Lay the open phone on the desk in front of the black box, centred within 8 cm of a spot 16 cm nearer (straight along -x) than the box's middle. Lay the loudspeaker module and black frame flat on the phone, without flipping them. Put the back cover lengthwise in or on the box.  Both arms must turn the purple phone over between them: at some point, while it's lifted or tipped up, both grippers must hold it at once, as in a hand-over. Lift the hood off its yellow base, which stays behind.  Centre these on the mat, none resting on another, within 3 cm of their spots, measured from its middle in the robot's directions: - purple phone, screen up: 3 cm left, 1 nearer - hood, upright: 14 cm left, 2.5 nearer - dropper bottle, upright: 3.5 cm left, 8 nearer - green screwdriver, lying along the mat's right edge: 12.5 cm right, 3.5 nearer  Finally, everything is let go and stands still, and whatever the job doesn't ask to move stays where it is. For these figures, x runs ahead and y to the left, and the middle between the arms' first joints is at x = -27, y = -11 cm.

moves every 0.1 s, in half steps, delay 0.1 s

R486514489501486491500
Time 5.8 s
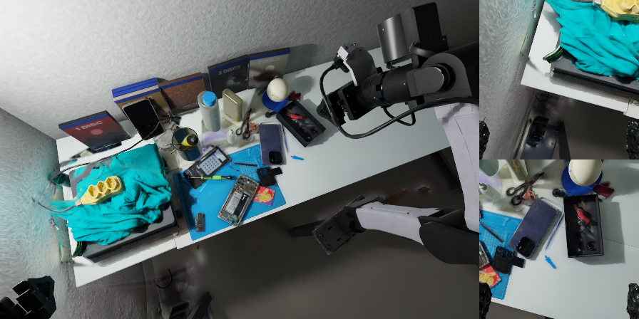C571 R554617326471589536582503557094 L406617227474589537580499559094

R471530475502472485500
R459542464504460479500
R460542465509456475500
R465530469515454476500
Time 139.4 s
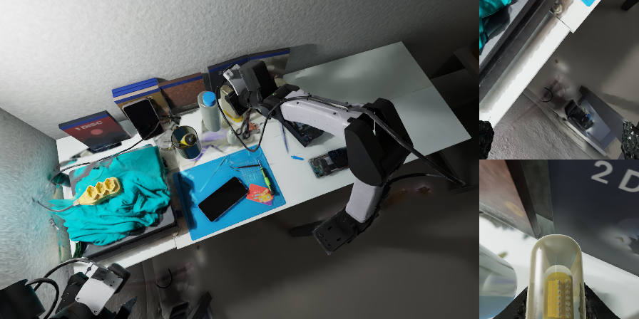C571 R491666364445568548567501575031 L433647225517594528587500450088

R505406496
R503390495505500503490
R510360488507500504490
R517340480507500504490
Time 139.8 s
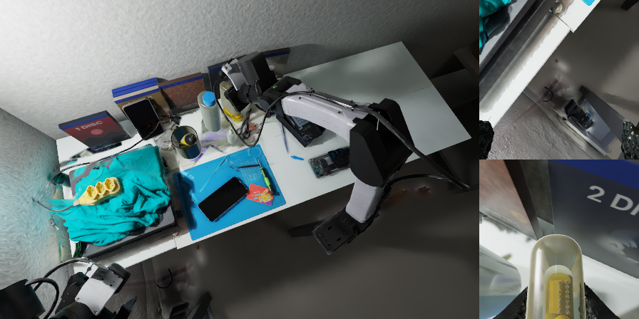C571 R491659364445569547567501575031 L433647225516594528587500450088

R538364455505502503490
R555398435503504502490
R569438421501506498490
R575476415498508496490
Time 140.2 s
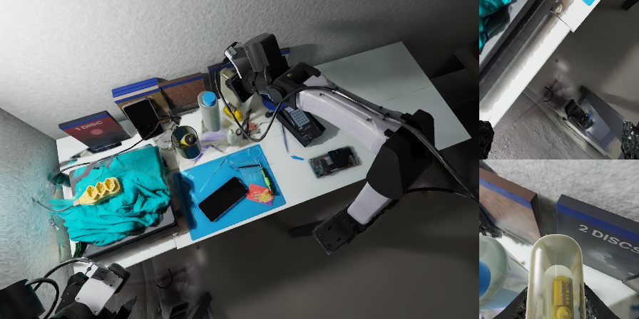C571 R496642356443566549566501575031 L433647225516594528587500450088

R576498418497510493490
R575502419496512495490
R557492444499510497490
R546488439503512499490
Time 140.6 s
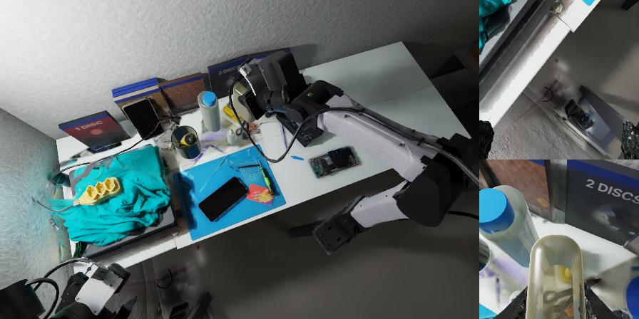C571 R504644345446569548568502574031 L433647225516594528587500450088

R540490433503512499490
R542498415503512499490
R535490441504512500490
R526490443504514500490
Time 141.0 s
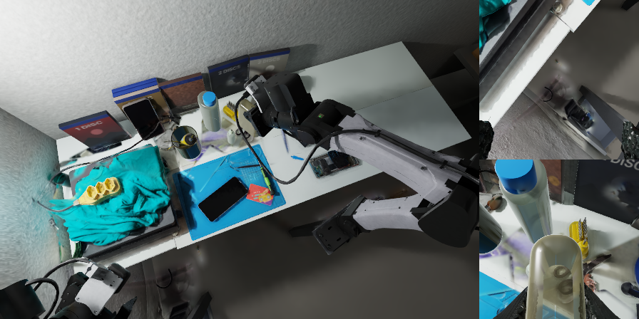C571 R507645333446569548568502573031 L433647225516594528587500450088

R518496438503516499490
R515506420501516498490
R519500443503516499490
R517498451504520498490
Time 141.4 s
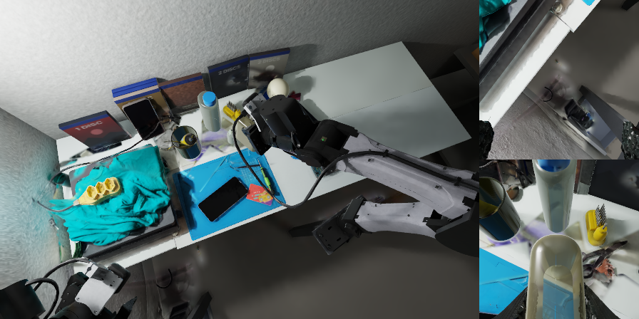C571 R504646320446569549569502572031 L433647225516594528587500450088

R509502452504522498490
R501508434504520498490
R510506454504518498490
R512508463504522498490
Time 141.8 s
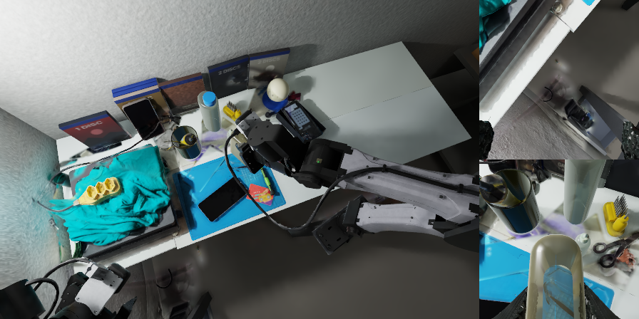C571 R499646309446569549569503572031 L433647225516594528587500450088

R507510462505524496490
R494514446505522496490
R499514464504518493490
R495510473504522493490
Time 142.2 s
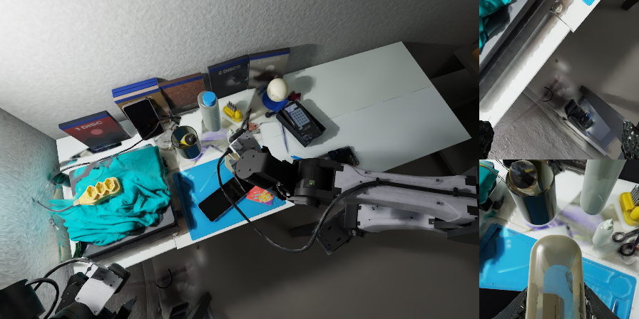C571 R496650299449570551572502569031 L433647225516594528587500450088

R487498473507524497490
R470494457507522500490
R483492470507518500490
R485494479508520498490
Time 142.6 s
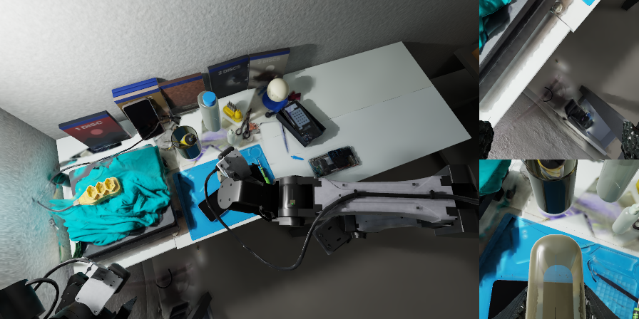C571 R489652289451570551574503567031 L433647225516594528587500450088

R481494478510522499490
R466498467511522498490
R481498474509518496490
R483496482509518496490
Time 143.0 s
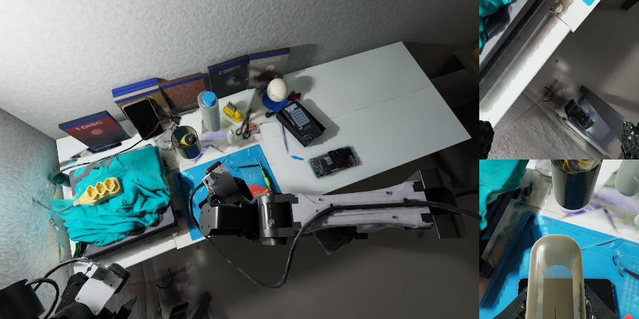C571 R481654281452570553576504565031 L433647225516594528587500450088

R479494484512520496490
R462496474512520496490
R478498479512516496490
R485504483513516494490
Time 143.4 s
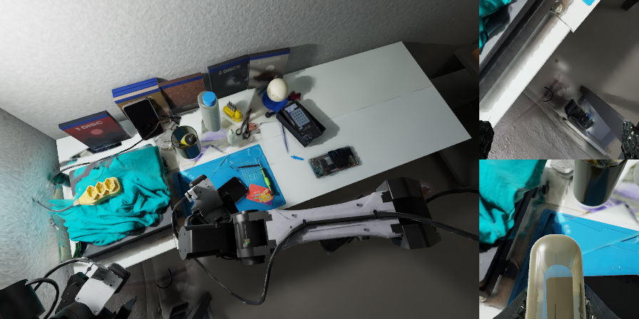C571 R473655274453570554578505562031 L433647225516594528587500450088

R482506487514518492490
R465508478513518494490
R472528477514516492490
R492540490514516492490
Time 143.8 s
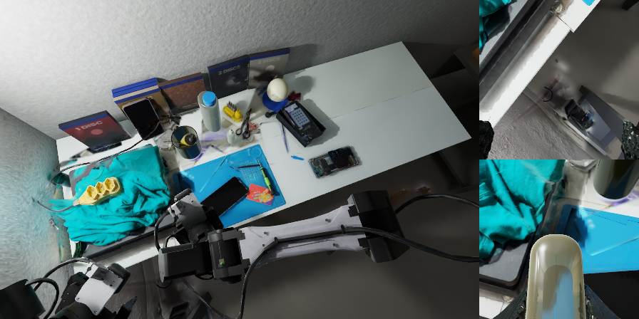C571 R464658267454570555581507559031 L433647225516594528587500450088

R504540505515516491490
R508526514516514494490
R508516517517512496490
R512510519517510496490
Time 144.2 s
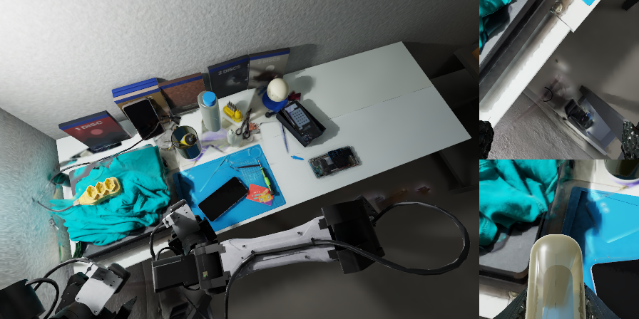C571 R463667264458571557583504556031 L433647225516594528587500450088

R510504521517508496490
R510508521517506496490
R510508521515506498490
R510512521515506498490
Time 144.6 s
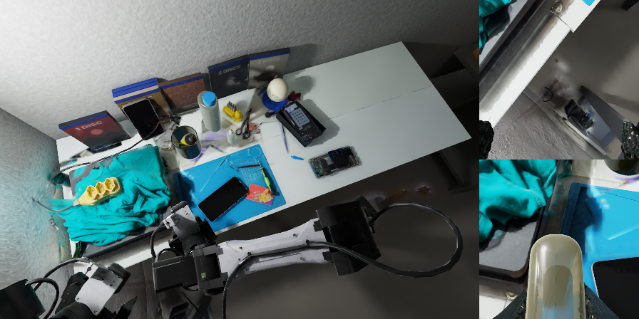C571 R462668264458571557583505555031 L433647225516594528587500450088

R515518521517506496490
R518520523516506494490
R521522523517506492490
R521522523516506494490
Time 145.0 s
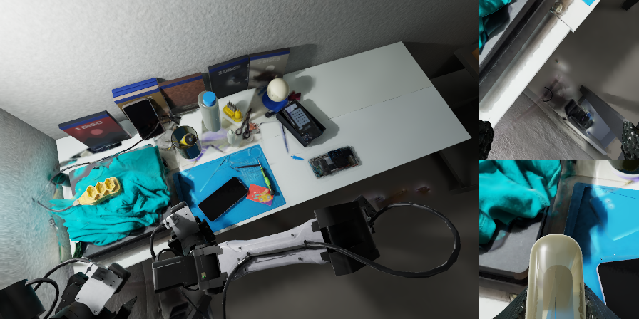C571 R462670264457570557583506555031 L433647225516594528587500450088

R520518524516506494490
R521514523516506494490
R519508522516506494490
R521510523517506492490
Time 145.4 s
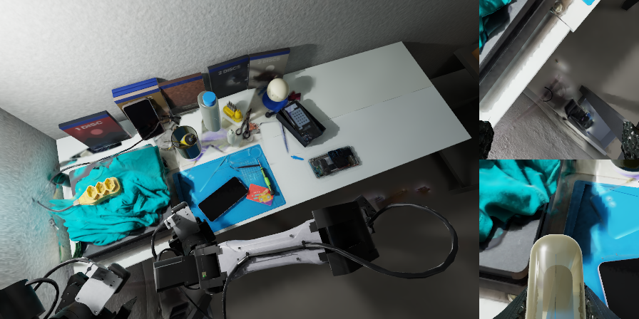C571 R462670264457570557583506555031 L433647225516595528587500450088

R521510523517506492490
R521510523517506492490
R519508522514506492490
R516508515510504492490
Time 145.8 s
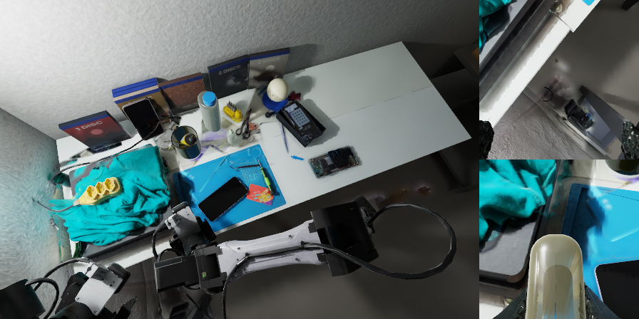C571 R463671266459568561584503554031 L433647225516595528587500450088

R514506511507502493490
R512500507504502493490
R508496505
R505496503
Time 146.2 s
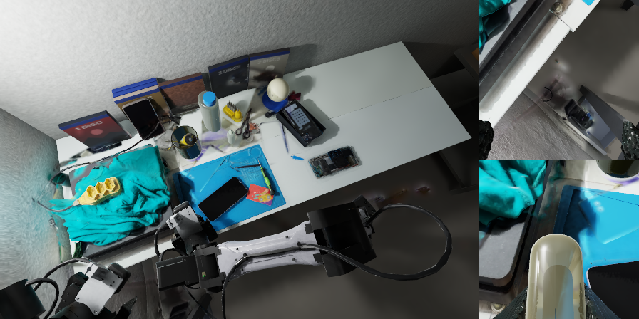C571 R464672267461567563585499553031 L433647225516595528587500450088

R502496501
R497494501
R496494500
R496494500
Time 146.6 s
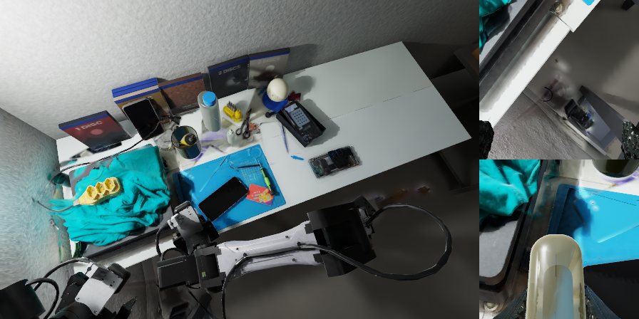C571 R465672267462568563585498553031 L433647225516595528587500450088

R496494500
R496494500
R496494500
R494494498
R495494497
R495496497
hold
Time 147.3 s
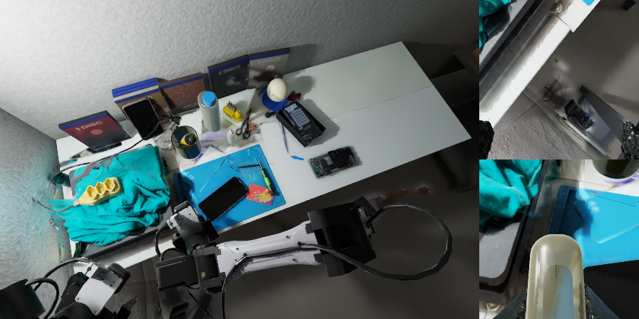C571 R464671267461567563585499553031 L433647225516595528587500450088

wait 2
R498500499499500502528
R498500499499500502528
R500500500499500502524
hold
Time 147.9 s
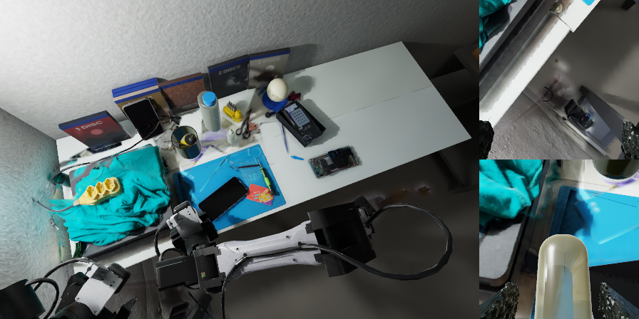C571 R464671267461567563585499553057 L433647225516595528587500450088

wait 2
R504484498
R505464496
R516428505
R526396514501498503500
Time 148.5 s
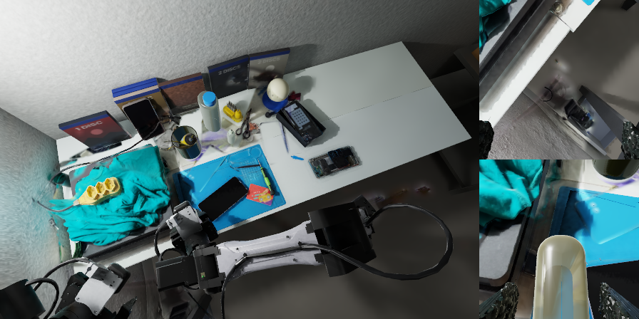C571 R464669267462567563585499553057 L433647225516595528587500450088

R545408541
R554426560
R564464578504496498500
R559502582503494495500
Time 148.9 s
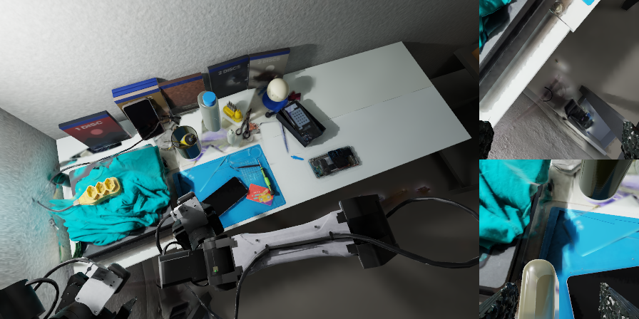C571 R472658274461566564586501551057 L433647225516595528587500450088

R547516575502490497500
R537514568499488502500
R515500540496488507500
R510498540495486508500
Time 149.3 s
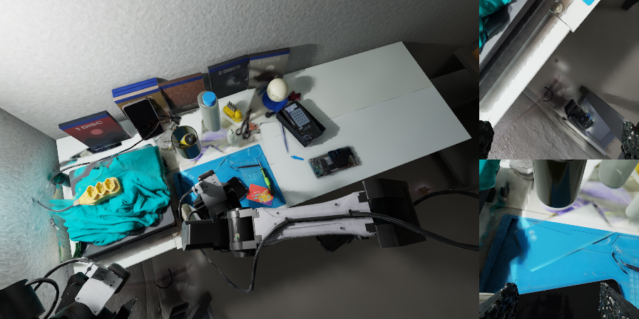C571 R481662288465566566586495550057 L433647225516595528587500450088

R513502544495486508500
R530512557496486507500
R518504542496488507500
R513502539496486510500
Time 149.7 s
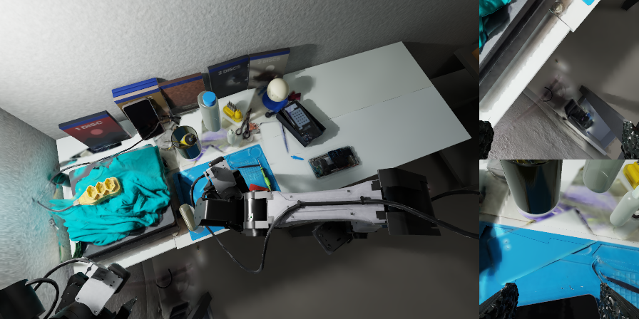C571 R488665297466567566586494550057 L433647225516595528587500450088

R511502542497484512500
R524510555496484510500
R514502545496486510500
R506498539498484511500
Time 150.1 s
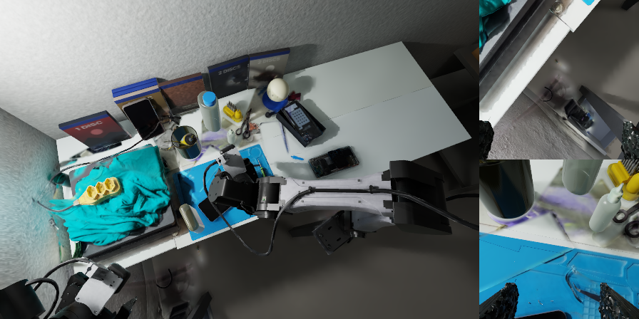C571 R494668307465567566586495551057 L433647225516595528587500450088

R506498539499482513500
R513502544498482511500
R513498544500486512500
R501492529500484512500
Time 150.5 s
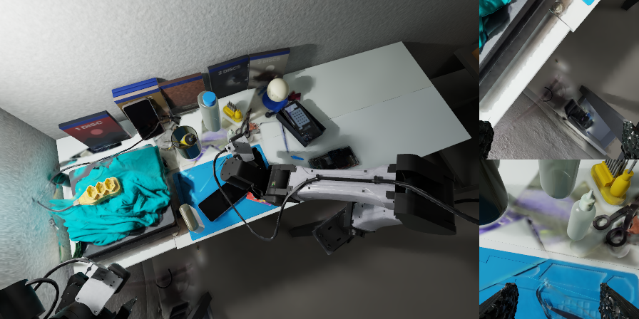C571 R498671315465568565586495551057 L433647225516595528587500450088

R495492518501482513500
R495490516501484513500
R493490515501484513500
R491488511500486512500
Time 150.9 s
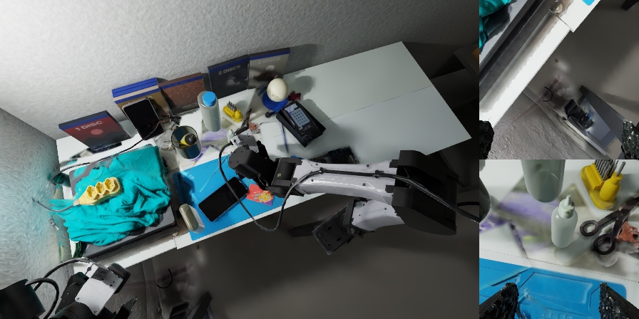C571 R501673320464567564585495553057 L433647225516595528587500450088

R492486509500486512500
R493486507500486512500
R494488506500486512500
R494488506501486513500
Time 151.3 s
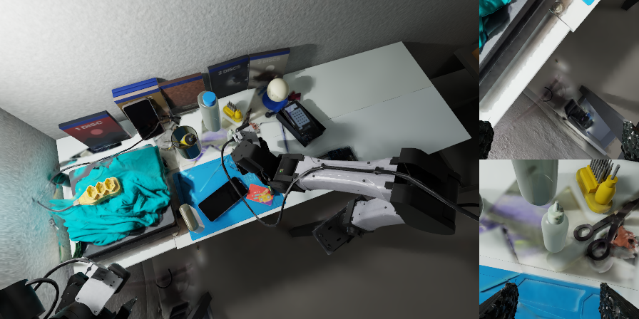C571 R502673322464568564585495553057 L433647225516595528587500450088

R490486501501486513500
R485484498501488513500
R483480494501488513500
R483480494501488513500
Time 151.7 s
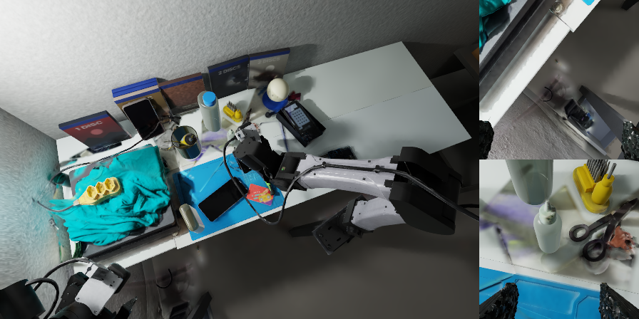C571 R503674323463568564584496554057 L433647225516595528587500450088

R483482494501488513500
R484482495501488513500
R486484496501490510500
R490488496500494507500
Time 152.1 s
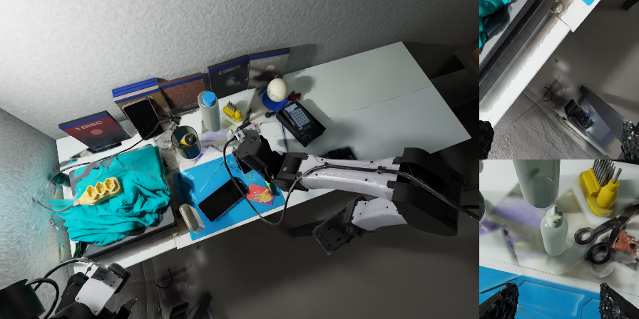C571 R501672322458566562582499557057 L433647225516595528587500450088

R494494498
hold
hold
R503502499
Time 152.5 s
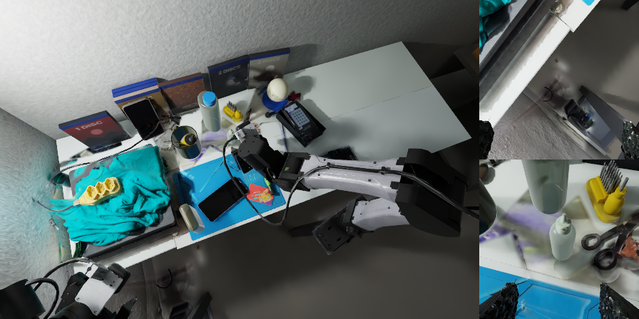C571 R500671322456565561581500558057 L433647225516595528587500450088

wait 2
R490516520
R478532538
R478532538
R467540538
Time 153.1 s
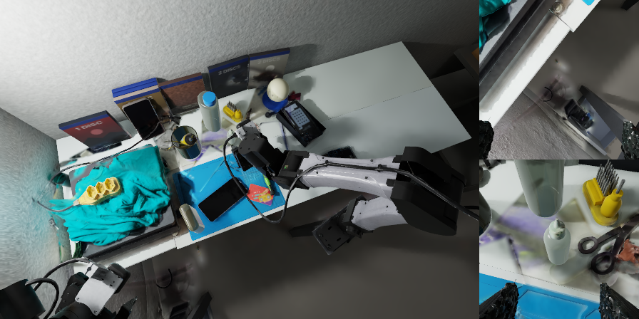C571 R501676326458567562582499557057 L433647225516595528587500450088

R457524534
R452520538504498505500
R457520534
R463516529
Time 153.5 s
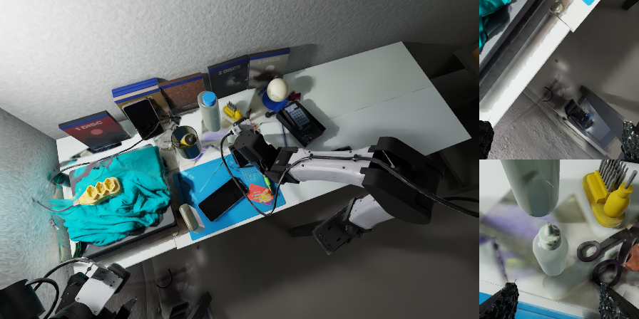C571 R497680330458566562582499557057 L433647225516595528587500450088

R467512526
R468510525
R469512523
R472512518
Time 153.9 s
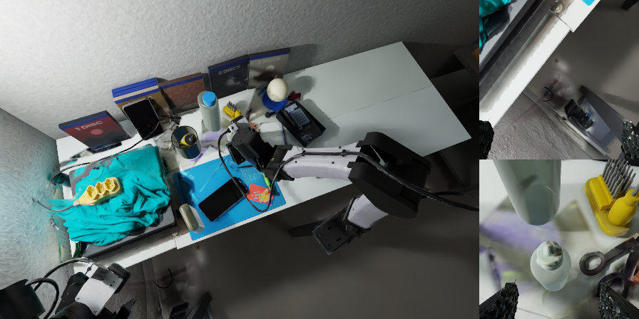C571 R496681332457565562582500557057 L433647225516595528587500450088

R475514517
R474514519
R474516519
R476514516
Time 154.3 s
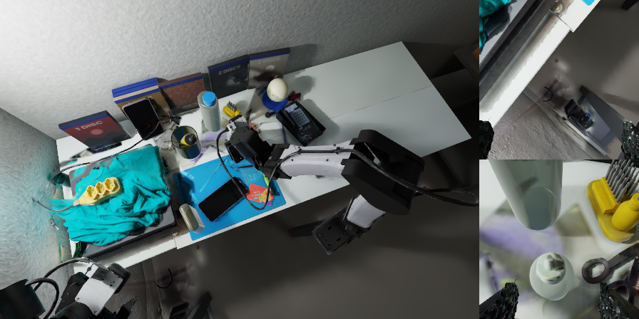C571 R494682334457565562582500557057 L433647225516595528587500450088

R479510510
R482508510
R482508510
R482508510
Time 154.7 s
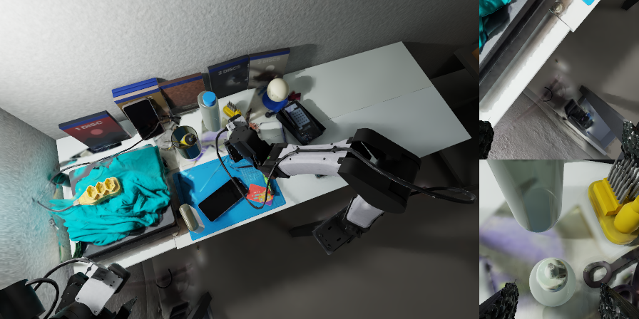C571 R494683334457565562582500557057 L433647225516595528587500450088

R483508508
R487508506
R493504503
R496502502
